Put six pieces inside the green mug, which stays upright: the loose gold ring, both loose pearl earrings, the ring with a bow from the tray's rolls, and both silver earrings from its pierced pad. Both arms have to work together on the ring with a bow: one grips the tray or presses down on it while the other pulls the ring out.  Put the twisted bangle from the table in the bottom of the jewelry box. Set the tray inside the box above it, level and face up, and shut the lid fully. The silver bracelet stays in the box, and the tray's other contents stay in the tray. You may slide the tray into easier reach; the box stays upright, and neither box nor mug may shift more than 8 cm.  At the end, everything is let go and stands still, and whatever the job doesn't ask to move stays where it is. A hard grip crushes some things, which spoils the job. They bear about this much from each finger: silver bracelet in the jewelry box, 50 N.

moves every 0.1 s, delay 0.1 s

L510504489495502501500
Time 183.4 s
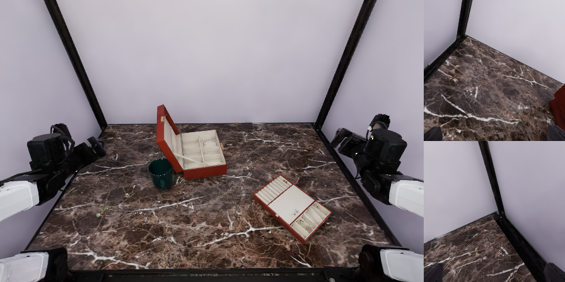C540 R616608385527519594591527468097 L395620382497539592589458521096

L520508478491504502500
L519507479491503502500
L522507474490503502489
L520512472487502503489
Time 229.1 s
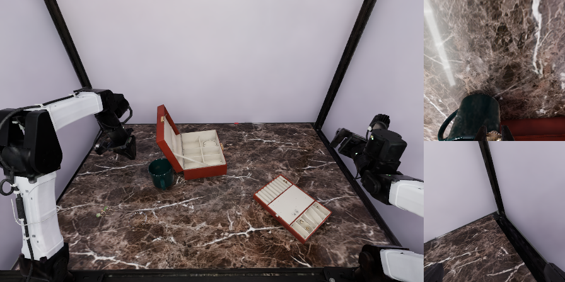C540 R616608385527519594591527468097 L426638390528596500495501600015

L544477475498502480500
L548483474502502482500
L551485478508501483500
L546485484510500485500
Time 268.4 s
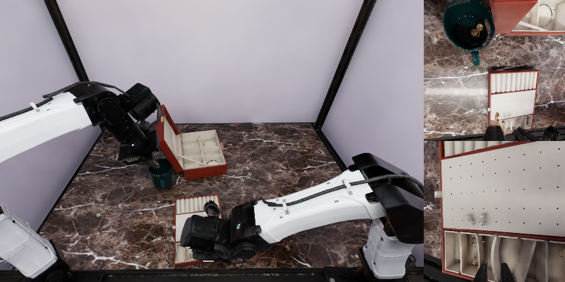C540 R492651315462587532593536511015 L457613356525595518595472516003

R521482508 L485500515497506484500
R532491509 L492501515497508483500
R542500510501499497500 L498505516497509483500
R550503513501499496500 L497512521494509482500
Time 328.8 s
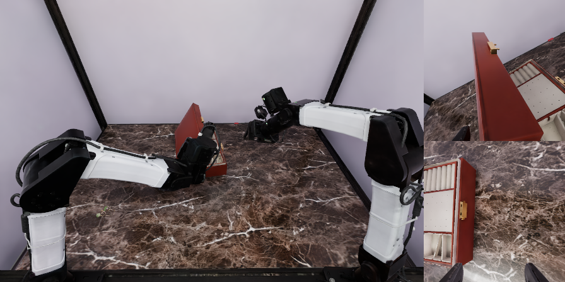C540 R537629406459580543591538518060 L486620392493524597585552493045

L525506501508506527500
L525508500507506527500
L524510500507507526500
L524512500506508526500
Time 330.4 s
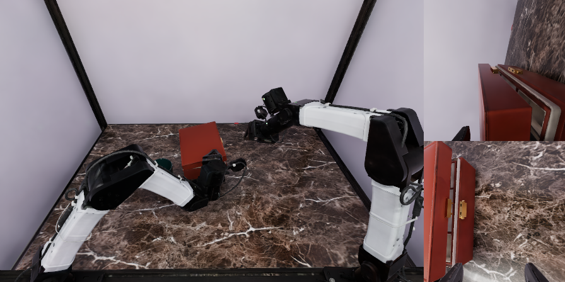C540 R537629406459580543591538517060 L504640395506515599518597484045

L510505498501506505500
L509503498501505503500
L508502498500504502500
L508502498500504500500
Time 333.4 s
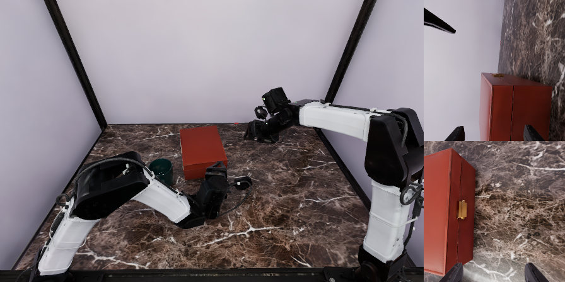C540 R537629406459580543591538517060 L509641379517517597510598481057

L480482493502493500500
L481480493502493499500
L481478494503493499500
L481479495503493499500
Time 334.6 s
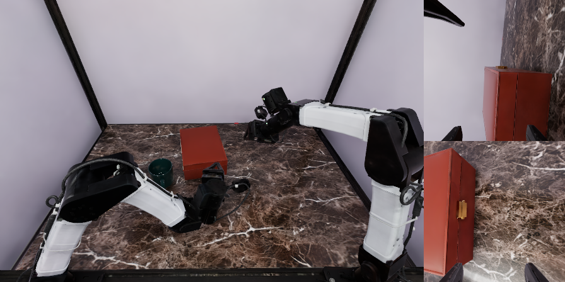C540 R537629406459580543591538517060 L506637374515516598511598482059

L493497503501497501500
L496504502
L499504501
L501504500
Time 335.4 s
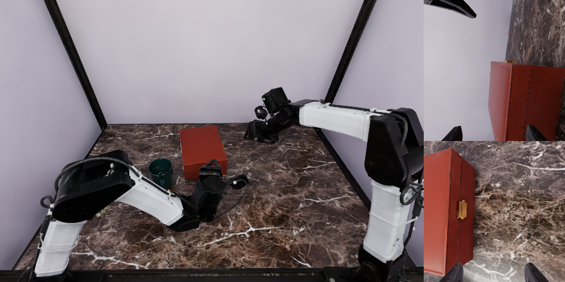C540 R537629406459580543591538517060 L504635374511515598512598484059

L501503500
L501503500
L501503500
L501503500
L501503500
L501503500
L501503500
L501503500
L501502500
hold
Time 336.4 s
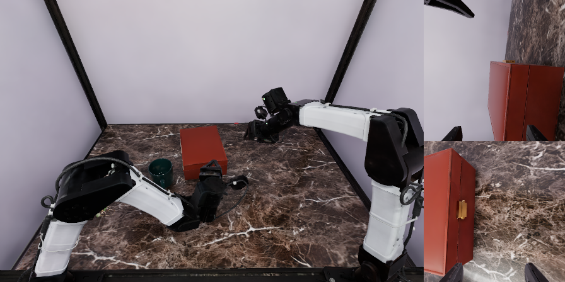C540 R537629406459580543591538517060 L504635374511515598511598484059

hold
hold
hold
hold
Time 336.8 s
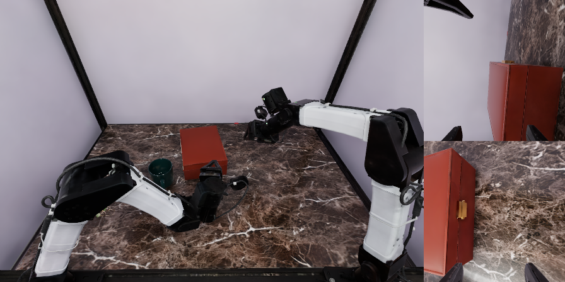C540 R537629406459580543591538517060 L504635374512515598511598484059

hold
hold
hold
hold
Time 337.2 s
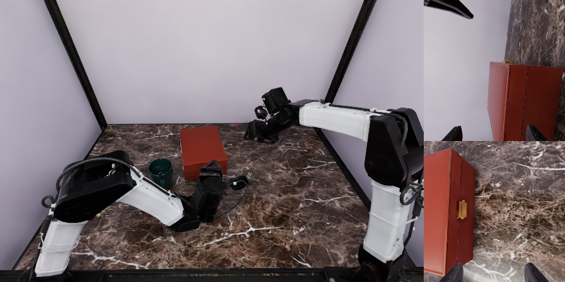C540 R537629406459580543591538517060 L504635374512515598511598484059

hold
hold
hold
hold
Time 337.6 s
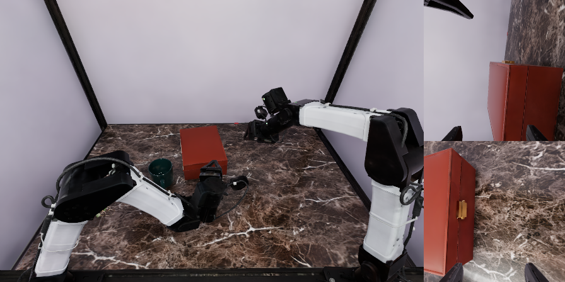C540 R537629406459580543591538517060 L504635374512515598511598484059

done
